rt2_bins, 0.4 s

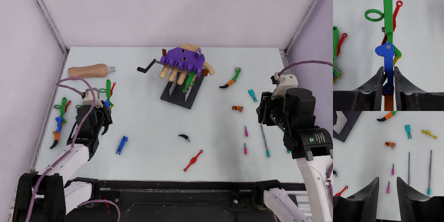R 242 -283 268, 83 7 -55, 9 -100 0, 27. L 330 283 105, 92 -3 -39, 4 -98 18, 14. Camera -174 18 958, 51 2 -86, 2 -100 -1

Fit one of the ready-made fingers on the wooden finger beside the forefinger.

0 128 128 128 128 128 128 172 90 81 179 36 117 106 255
